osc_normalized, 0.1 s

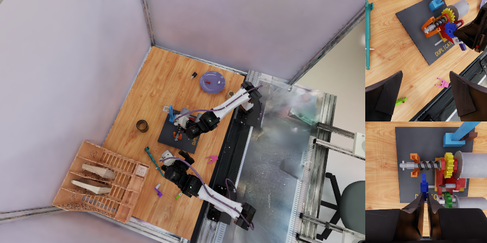R 296 -8 146, 61 3 -79, 5 -100 -1, 6. L 280 164 209, 46 -63 -62, -51 -76 40, 84. Camera 214 303 1349, 10 -28 -95, -94 -34 0

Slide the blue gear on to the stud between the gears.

[0.000, 0.000, 0.000, 0.000, 0.000, 0.000, 1.00, 0.011, 0.006, 0.000, -0.048, 0.026, 0.096, -0.99]
